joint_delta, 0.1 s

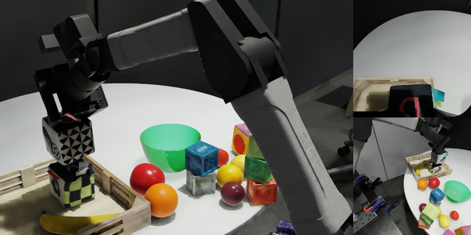R joints -10 125 104 -15 8 7, 581 -121 194, 76 -28 -58, -36 -93 -2, 69. Camera -28 484 570, 46 -79 -41, -86 -50 0

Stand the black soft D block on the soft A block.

R499517501498499499499
